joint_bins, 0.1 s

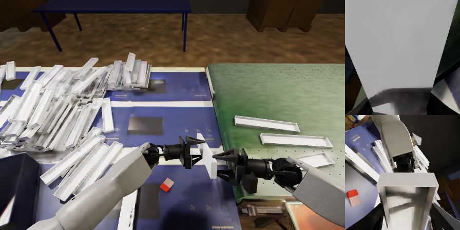R joints -8 -60 38 115 5 34 21, 422 -81 267, 15 98 -11, 57 1 82, 54. L joints 22 33 -48 -92 -15 -32 24, 530 -62 191, 17 -98 -11, -57 0 -82, 60. Torso joints -310. Base. Camera 156 59 786, 69 0 -73, 0 -100 0

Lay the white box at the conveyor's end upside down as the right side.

128 128 128 128 128 128 128 140 128 128 128 128 128 128 128 146 128 128 128 128
